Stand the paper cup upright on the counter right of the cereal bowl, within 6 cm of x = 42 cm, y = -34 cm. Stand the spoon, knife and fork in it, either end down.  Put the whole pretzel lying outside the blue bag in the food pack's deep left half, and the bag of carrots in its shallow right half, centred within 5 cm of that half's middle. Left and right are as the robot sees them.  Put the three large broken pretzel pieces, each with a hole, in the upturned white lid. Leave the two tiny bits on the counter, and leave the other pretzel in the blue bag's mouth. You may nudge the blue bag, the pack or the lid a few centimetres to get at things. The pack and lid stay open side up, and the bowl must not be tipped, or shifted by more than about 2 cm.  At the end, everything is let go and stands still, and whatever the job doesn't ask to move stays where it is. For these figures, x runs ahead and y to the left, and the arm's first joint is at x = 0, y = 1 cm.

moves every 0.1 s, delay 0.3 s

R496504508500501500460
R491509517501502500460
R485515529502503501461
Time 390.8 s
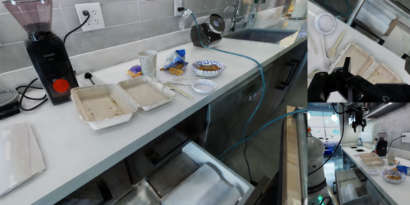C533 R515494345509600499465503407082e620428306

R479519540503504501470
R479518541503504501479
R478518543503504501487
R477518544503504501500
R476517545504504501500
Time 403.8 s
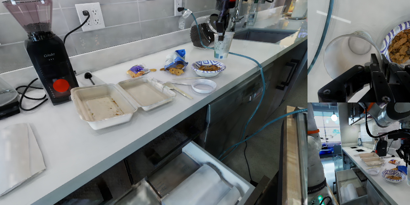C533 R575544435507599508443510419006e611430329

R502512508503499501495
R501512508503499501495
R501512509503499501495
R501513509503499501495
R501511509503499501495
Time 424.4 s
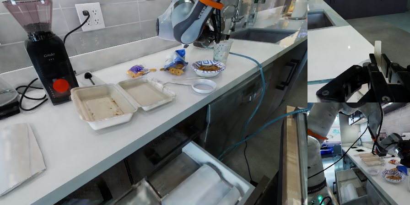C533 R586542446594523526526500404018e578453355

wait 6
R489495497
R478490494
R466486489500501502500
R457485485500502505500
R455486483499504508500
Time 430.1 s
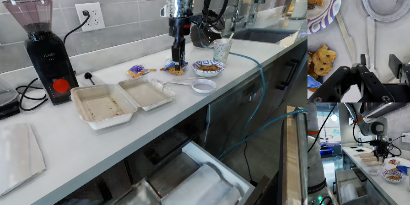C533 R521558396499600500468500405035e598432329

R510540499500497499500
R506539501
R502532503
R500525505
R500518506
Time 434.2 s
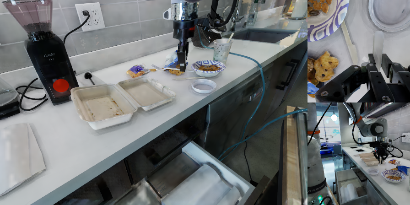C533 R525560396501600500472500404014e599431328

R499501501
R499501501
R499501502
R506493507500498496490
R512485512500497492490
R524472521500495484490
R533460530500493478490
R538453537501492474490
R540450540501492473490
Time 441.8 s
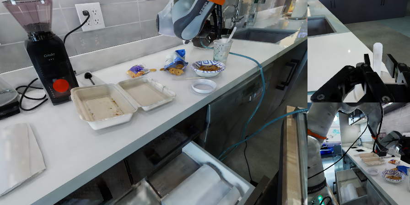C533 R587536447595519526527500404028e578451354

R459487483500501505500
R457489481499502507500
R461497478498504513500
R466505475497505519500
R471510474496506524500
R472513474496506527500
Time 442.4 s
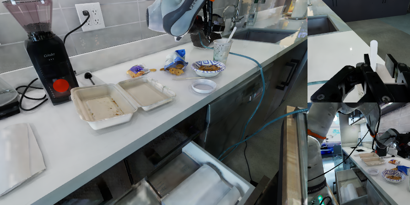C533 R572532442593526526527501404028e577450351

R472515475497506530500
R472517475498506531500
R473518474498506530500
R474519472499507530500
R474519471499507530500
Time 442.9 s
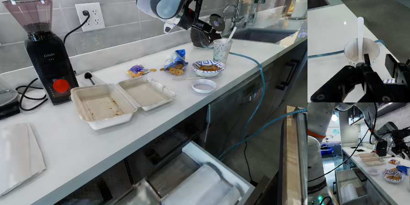C533 R562534433584551519521502402028e580446347

R474519470499507530500
R474517470499507529500
R474517469499507529500
R474518469499508529500
R475519469499508529500
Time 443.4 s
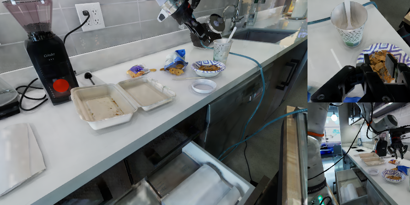C533 R549540424560579510513503401028e588439342

R476522470498508529505
R478524472498508529505
R486519479499506521500
R489519482499505518500
R489518484499504517500
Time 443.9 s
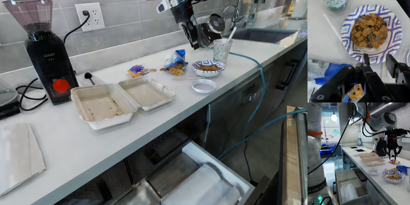C533 R539546415533594504505503400033e594435336

R488518485499504517500
R491516487499503515500
R494513489500503513500
R495511491500503511500
R495509492500503510500
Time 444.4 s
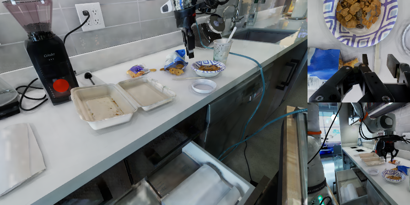C533 R534553410515599501501501400033e598433333

R495508493500502509500
R495507494500502509500
R495507494500502509500
R497505495500502507500
R499503497501502505500
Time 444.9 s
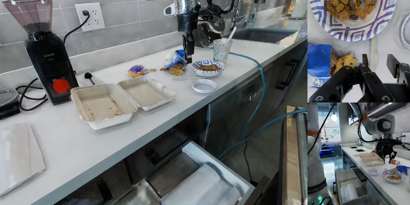C533 R532557408505600500499500400033e599432332

R500501498501502504500
R500500499501502504500
R500500499501502503500
R500500499501502503500
hold
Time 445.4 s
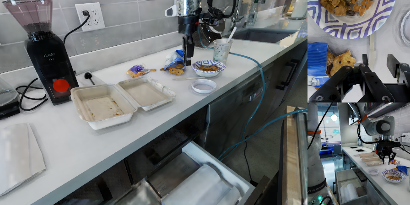C533 R531558407502600500498500400033e600432332

hold
hold
hold
hold
hold
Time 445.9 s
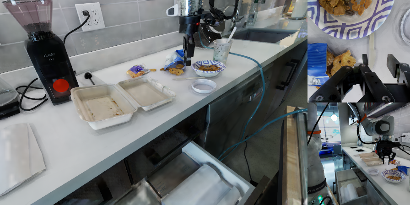C533 R532558407500600500497500400033e600432331

hold
R503509500499498500489
R507517500499497500489
R511529500500496501492
R513538500500496501500
R510541501
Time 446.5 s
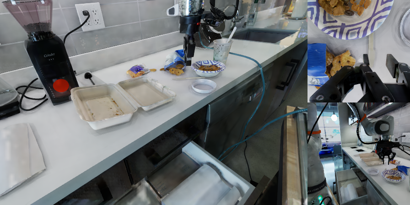C533 R532558406500600500498500400022e600432331

R506539501
R502531503
R500523504
R499517505
R499513505
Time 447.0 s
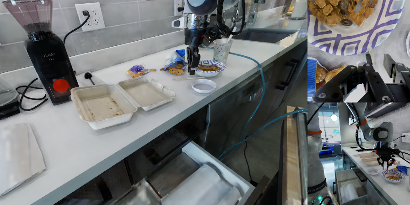C533 R536571405498600500501500400022e599433335

R500511505
R500510505
R500508504500499499478
R500507504500499499478
R500507504500499499480
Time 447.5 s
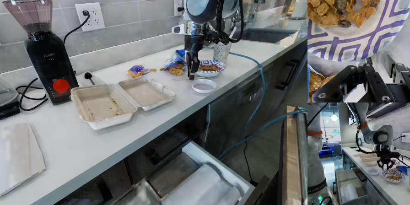C533 R536574405498600500501500400022e597434337

R501507503499500498489
R501508503
R501507503
R501507503
R501507502
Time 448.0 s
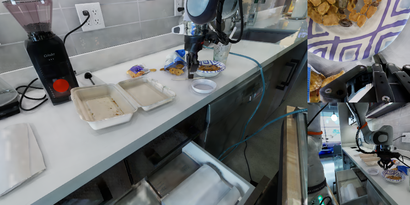C533 R535574406498600501501501400000e597434337

R501507501
R500507501
R500507501
R500507501
R493503495
R485500490
R478487485
R473474481
R478460484
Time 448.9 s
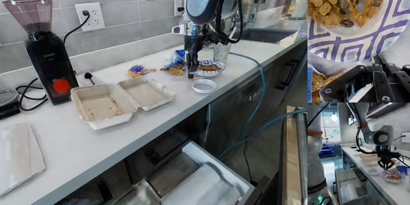C533 R534574405497600501502501400000e597434336

R485448489
R494455493
R499467494
R501480493
R501489492
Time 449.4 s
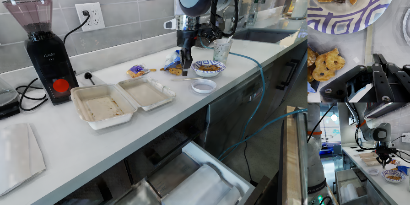C533 R527565402498600500504501400000e597433334

R500492492
R499492494
R498493496
R498494498
R499497499
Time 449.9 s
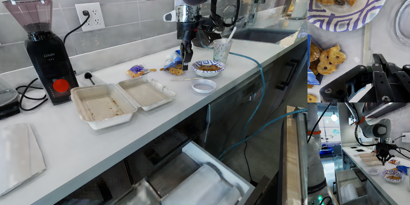C533 R528561401499600500502500400000e599432331

hold
hold
hold
R500502501
R500502501
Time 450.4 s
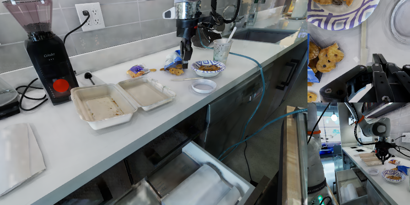C533 R528560400499600500501500400000e600432330

R500502501
R500502501
R500502501
R500502501
hold
R509507506500499500525
R518512511500499500525
R524520515501499501522
R526524516501499501514
R521522514502498501506
R512522509502498502500
R505521506502498502500
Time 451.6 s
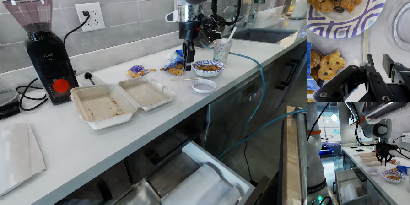C533 R533563403500600499500499400025e599432332

R502519504502498502500
R501517504502498502500
R501512505502498502500
R501510505503498502500
R501510505503498502500
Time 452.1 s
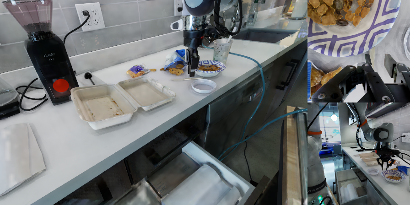C533 R535571404500600498500498400025e598434335

R502508505503498501500
R502508504502498501500
R502508504503498501500
R502508505503498501500
R502508505503498501500
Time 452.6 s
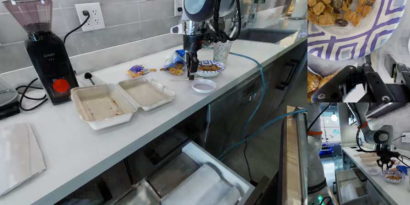C533 R535574404500600498500498400025e597435337

R502506505503498501475
R502506505503498501475
R502506504503498501478
R503506503502497501487
R503506502502497501490
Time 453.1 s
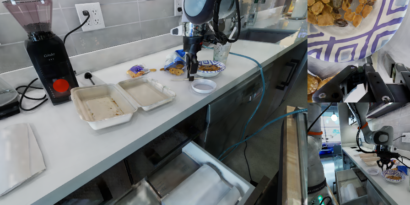C533 R535574405500600498500498400013e596435338

R503506502502497501490
R503506502502498501490
R503506502
R500500500500500500490
hold
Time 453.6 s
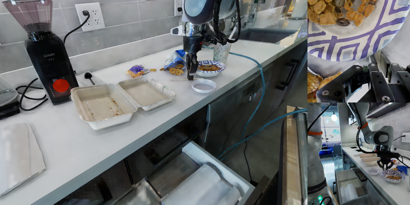C533 R535574405499600499501499400010e596435338

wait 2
R497497498
R494493496501499499490
R487486491
R480479486
R484459489501499497490
R491439494501500495490
R510430507502500487490
R524428517503499480490
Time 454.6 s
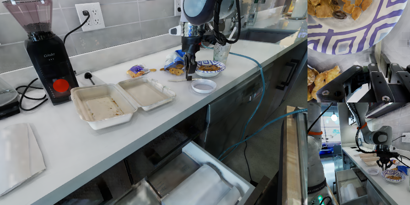C533 R531573402498600499504500400010e597434336

R533434523505499475490
R537441528505499472490
R537446530505499471490
R536448531505499471490
R534449532505499471490
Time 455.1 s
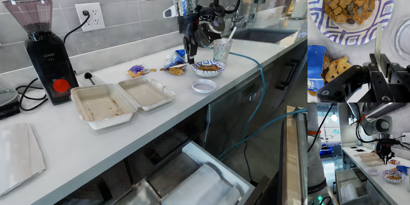C533 R539551408522597504509501400010e599432331

R533450532506500471490
R534452533506500471490
R534453534506500471490
R534457533506499472490
R533459533506499472490
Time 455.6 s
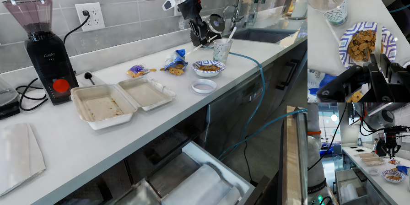C533 R554536419553584510516502401010e596434334

R525467525505500478490
R525468526505499479490
R528468527505499478490
R524470523504499481490
R527471524504499479490
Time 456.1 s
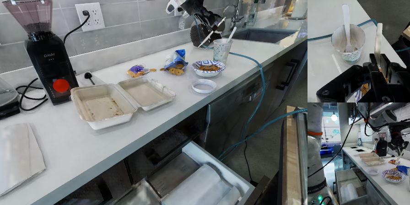C533 R564529428573567516520503402010e592437339

R529470526505499478490
R525472522504499481490
R527475524505499479490
R530477526505499477490
R523479521505500481490
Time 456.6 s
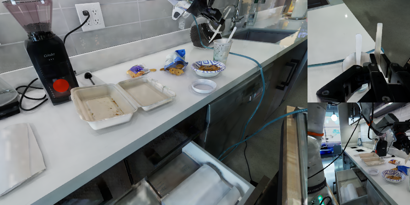C533 R575524437585547522525501403010e588440343

R515497514504501486490
R507511508504501491490
R503515505505501493490
R501519504506501495490
R499518504506501497490
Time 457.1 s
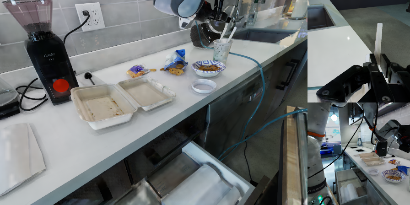C533 R583526444592531525527496404010e585444348

R499516504506501498490
R498511505506501499490
R498505505506501499490
R497501506506501500490
R497499506507501500490
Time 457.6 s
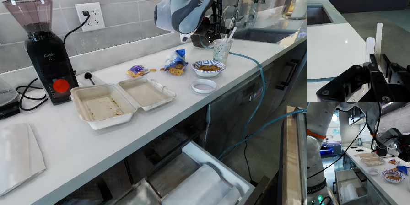C533 R584539443593528524527494404010e581449353

R497497506507501500490
R497497506507501500490
R497497506506501500490
R496497506506501500490
R496495506506501500490
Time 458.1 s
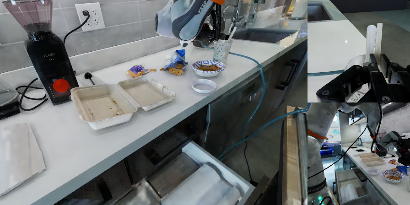C533 R584543443593527524527495404010e580451354

R496492506506501500490
R496490506506501500490
R497489506506501500490
R497489506506501500490
R497489506506501500490
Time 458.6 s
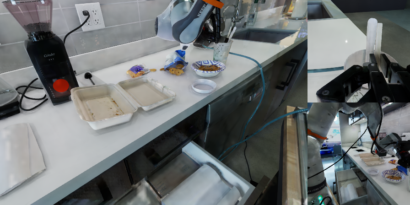C533 R584545443593527524527495404010e579452355

R497490505505500500490
R498491504504500499490
R499494501
R501496499
R502497498
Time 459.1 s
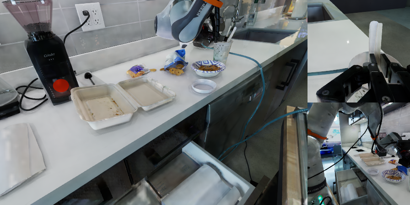C533 R583544445593527525527499404010e579452355

R502497498
R502498498
R501499498
hold
hold
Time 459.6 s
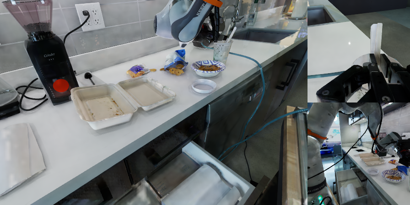C533 R584543445593526526526500404010e578452355

hold
hold
R500501499499500500514
R500501499499500500514
R500500500499500500514
R500500500499500500507
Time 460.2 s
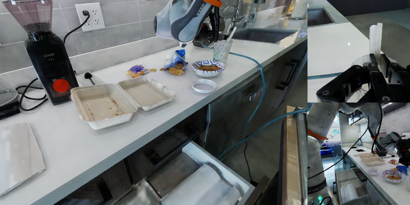C533 R584542444593525525526500403014e578452355

hold
hold
hold
hold
hold
